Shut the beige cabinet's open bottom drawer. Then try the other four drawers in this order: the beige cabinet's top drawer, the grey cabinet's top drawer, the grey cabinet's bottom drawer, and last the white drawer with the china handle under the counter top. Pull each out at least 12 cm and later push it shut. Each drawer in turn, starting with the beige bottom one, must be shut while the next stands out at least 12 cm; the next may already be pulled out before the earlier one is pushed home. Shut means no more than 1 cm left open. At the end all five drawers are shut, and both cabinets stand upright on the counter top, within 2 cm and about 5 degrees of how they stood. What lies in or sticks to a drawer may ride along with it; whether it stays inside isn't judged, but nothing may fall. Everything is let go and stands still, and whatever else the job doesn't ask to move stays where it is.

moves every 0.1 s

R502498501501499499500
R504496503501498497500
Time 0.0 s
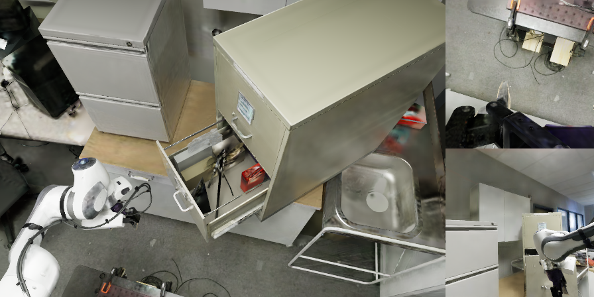C559 R412790334513595472401513498087e387703236

R511491507503496493490
R517486511506494488490
R524479515508491483482
R527474517510489480490
R529472518511489478481
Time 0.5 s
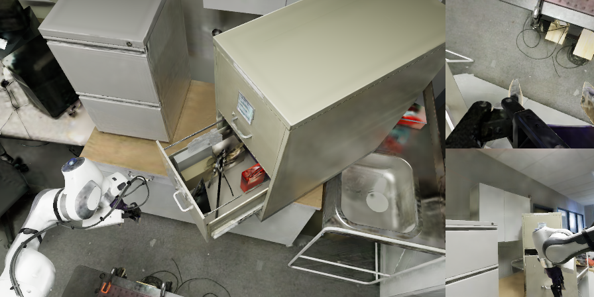C559 R419785339530594481405528491066e386703234

R530472517511489477490
R530473516511489477480
R531474515512489476489
R532475515512489476480
R532475514512489476488
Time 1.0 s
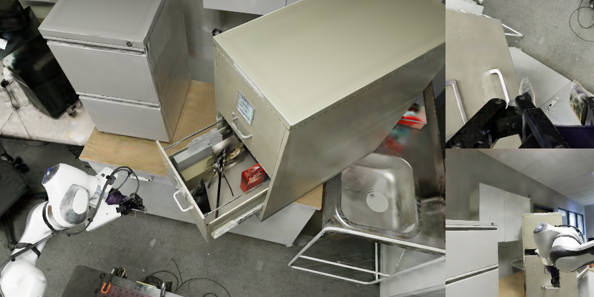C559 R429776346556583499419555482042e383706228

R531474514512489477480
R531474514512489477488
R531473514512490477480
R530473514512490477487
R528475513511490478475
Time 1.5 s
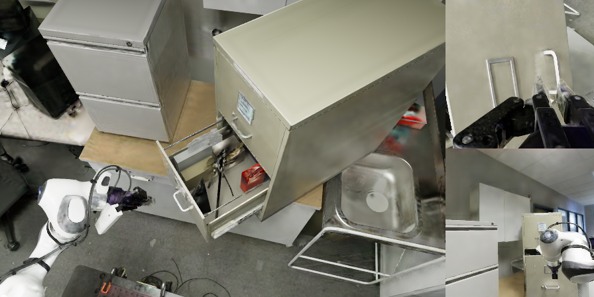C559 R441766353575563519440578481017e378709223

R526477512510491480481
R521480509509492483485
R518483507508494486491
R512486505506496489500
R509489503504497492500
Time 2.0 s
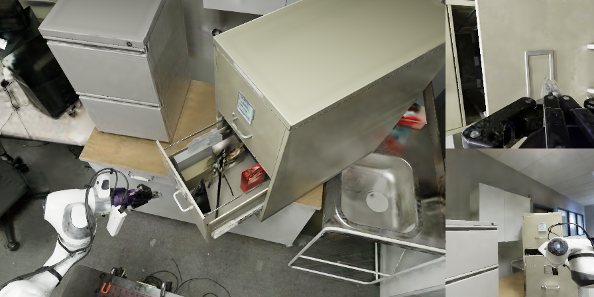C559 R448760357583547531457589483000e374710221

R505492502503498495500
R503494501503499496500
R502496500503500497500
R502497500502500498500
R502497500
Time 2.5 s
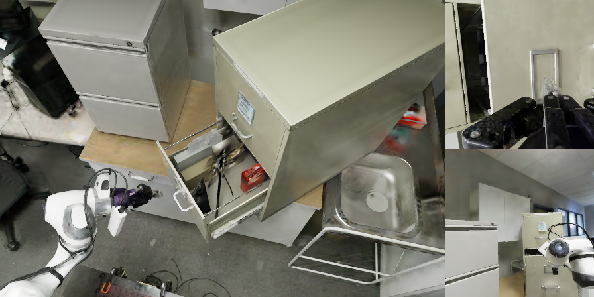C559 R448760357584544532459590483000e373711221

R502496500
R502497500
R501498499
hold
hold
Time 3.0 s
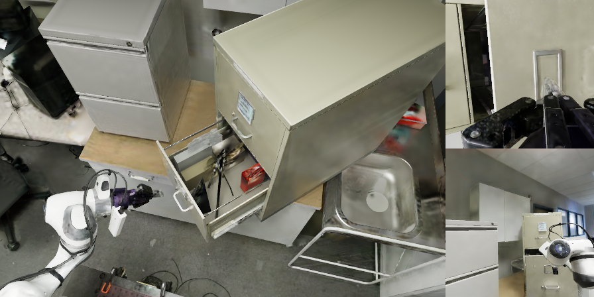C559 R449759357584543533460590484000e372711221

hold
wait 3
R504501503
R508501506
R519502513
R529503520
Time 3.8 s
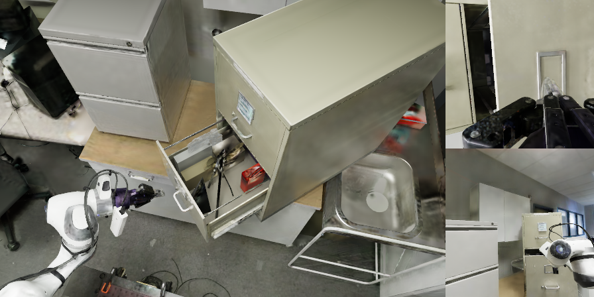C559 R451758358585541534462591485000e371711223

R533504524
R533503526
R526502524
R520501521
R514500517
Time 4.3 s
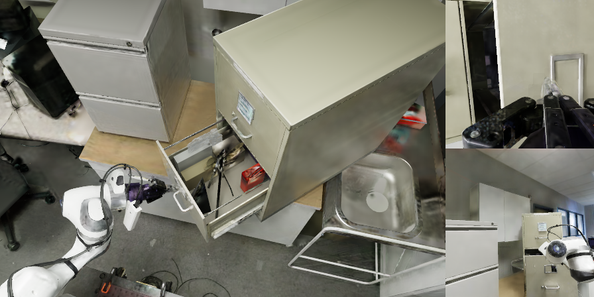C559 R460760363585542533461591484000e374706231

R512499515
R512498514
R514498513
R517499515
R520499516
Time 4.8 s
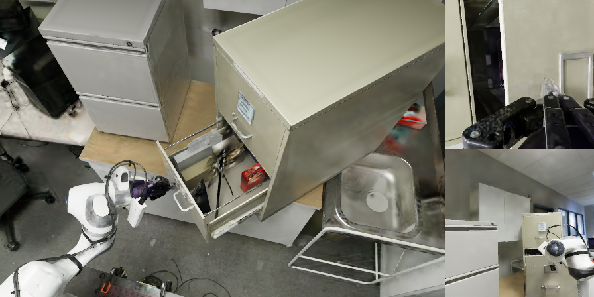C559 R463759365585542533461591484000e375705235

R527500521
R536500527
R547500534
R555500539
R557500540
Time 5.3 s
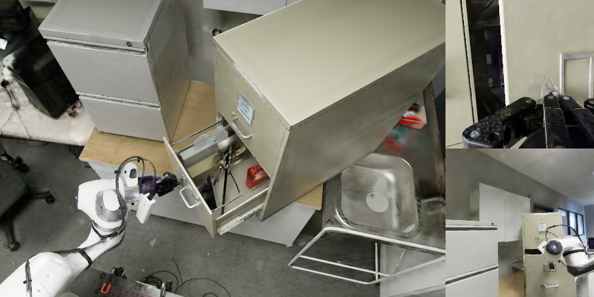C559 R470759369585542534462591484000e379703241

R559500542
R560500543
R560500542
R560500543
R561500543
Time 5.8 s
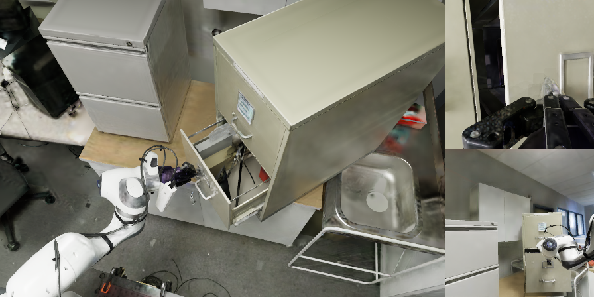C559 R485759379584543533460591484000e389700254

R560500543
R561500543
R562500544
R560500543
R560500543
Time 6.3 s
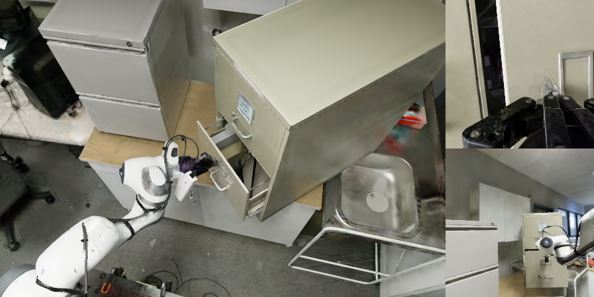C559 R501759388584543533459590486000e399701266

R560500543
R556500540498498498500
R551500538498498498500
R543500533498498498500
R537500529498498498500
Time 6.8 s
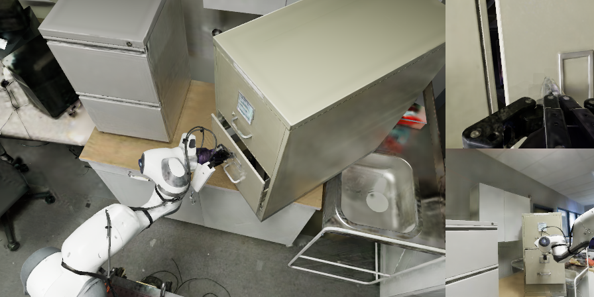C559 R514759396584543533459590487000e408704275

R530500525498498498500
R525500522498498499500
R521500520498498499500
R519500518497498499500
R519500518497498499500
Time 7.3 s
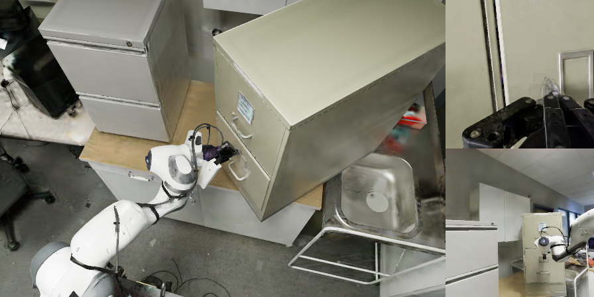C559 R518759399584542533460591487000e412705279

R519500518498498499500
R519501518
R519500518
R507497511
R495493503
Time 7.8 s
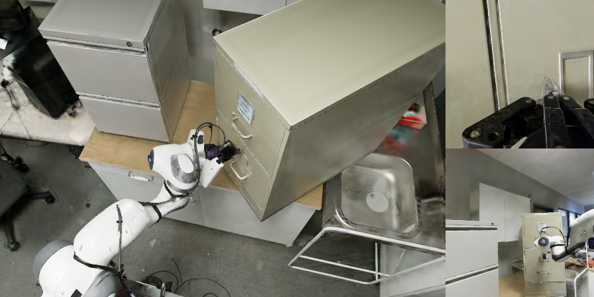C559 R520759400584542533460591487000e412706279

R482488495
R470484488
R465484482497499499500
R460476477498500497514
R459469473499501495500
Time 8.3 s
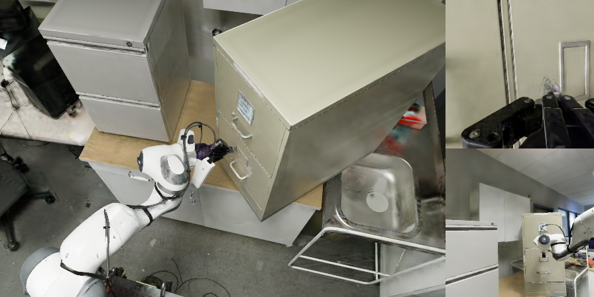C559 R511753398584540536462592487007e407703274

R463455475500502491515
R467445477502503488506
R473434482504503484517
R478429486505503482513
R491439492505503484518
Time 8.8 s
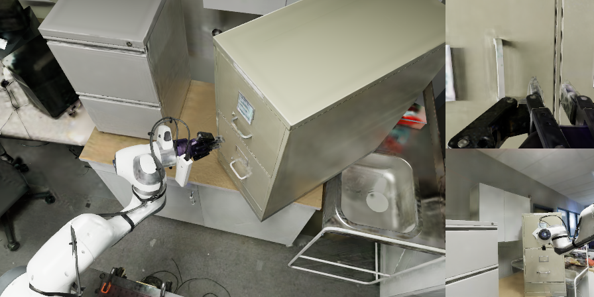C559 R501730393589523538478597491030e397700264

R502450497505503487509
R510470501503503492507
R513484504502503496500
R515492505501503498500
R516496507500503499500
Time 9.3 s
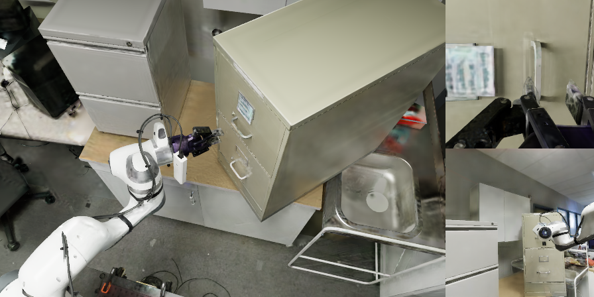C559 R501721392591515539486599495038e396700262

R517497508
R514497508
R512497507
R509497506
R508497505
